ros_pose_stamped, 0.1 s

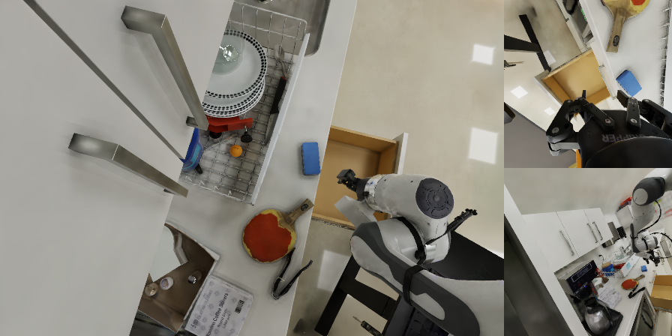R 492 -228 95, 16 -10 -98, 96 -22 18, 74. Camera 688 9 938, 10 -18 -98, -87 -50 0
pose: {position: {x: 0.4923, y: -0.2276, z: 0.0953}, orientation: {x: 0.779, y: 0.619, z: 0.033, w: 0.089}}
gripper: {position: 0.0741}

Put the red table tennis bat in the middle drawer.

pose: {position: {x: 0.5297, y: -0.1894, z: 0.0987}, orientation: {x: 0.806, y: 0.588, z: 0.002, w: 0.074}}
gripper: {position: 0.0745}
